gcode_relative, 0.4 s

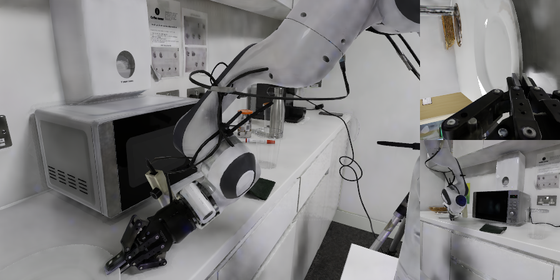R 478 344 30, 35 86 -38, -14 -35 -93, 6. Camera 96 588 395, 55 -79 -29, -82 -57 0

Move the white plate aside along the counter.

G91 G1 X-12.5 Y-14.6 Z20.1 A2.9 B-1.1 C0.0 S0.0
